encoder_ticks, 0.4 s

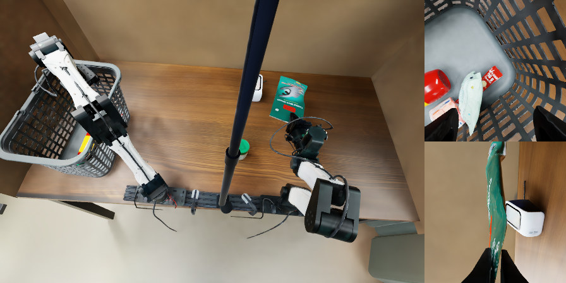R joints -9 60 10 40 -15 91, 331 -260 175, 98 10 -18, -18 4 -98, 10. L joints 45 118 130 -85 7 -11, 330 547 246, 30 11 -95, 78 -60 18, 60. Camera -188 46 881, 47 2 -88, 8 -100 2
1940,2736,2164,2502,1874,3087,10,2557,3396,3527,1081,2132,1924,60

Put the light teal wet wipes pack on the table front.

1940,2736,2164,2502,1874,3087,0,2553,3423,3512,1070,2087,1965,60
